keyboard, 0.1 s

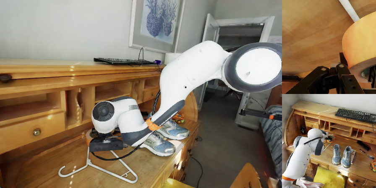R -145 417 648, -12 70 71, -98 2 -18, 27. Camera 473, 2 26 96, 100 -9 0

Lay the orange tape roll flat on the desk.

> x26
